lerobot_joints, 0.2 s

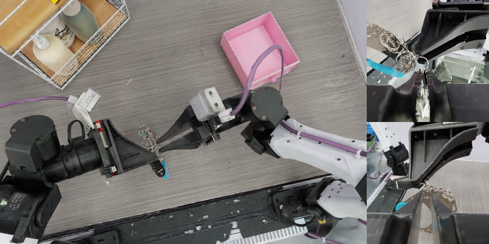R joints 35 93 37 71 -65 15, 205 33 228, -19 98 11, 98 20 -3, 16. L joints -22 63 46 -22 50 -53, 189 67 238, 16 -90 -40, -2 -41 91, 7. Camera 141 5 764, 18 -4 -98, -22 -98 0
{"right_j1.pos": 35.4, "right_j2.pos": 93.1, "right_j3.pos": 37.0, "right_j4.pos": 70.7, "right_j5.pos": -65.1, "right_j6.pos": 14.8, "right_grip.pos": 18, "left_j1.pos": -22.4, "left_j2.pos": 63.5, "left_j3.pos": 46.5, "left_j4.pos": -21.7, "left_j5.pos": 50.3, "left_j6.pos": -52.9, "left_grip.pos": 8}

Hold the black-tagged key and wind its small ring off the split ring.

{"right_j1.pos": 35.4, "right_j2.pos": 92.3, "right_j3.pos": 36.9, "right_j4.pos": 70.2, "right_j5.pos": -65.3, "right_j6.pos": 14.9, "right_grip.pos": 19, "left_j1.pos": -22.4, "left_j2.pos": 63.5, "left_j3.pos": 46.5, "left_j4.pos": -21.7, "left_j5.pos": 50.3, "left_j6.pos": -52.9, "left_grip.pos": 0}
